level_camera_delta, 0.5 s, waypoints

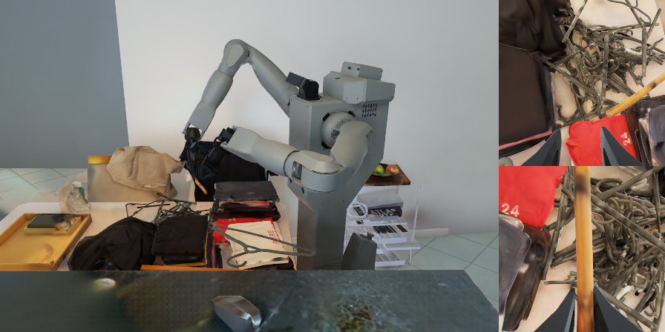R -245 758 1893, 11 89 -44, -94 -5 -33, 14. L -182 640 1650, -52 81 26, 19 -19 96, 32. Base. Head -6 64. Camera 963, 0 34 94, 100 0 0

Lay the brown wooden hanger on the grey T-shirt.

R650517536500471494486 L499499499500500501501 B500500500
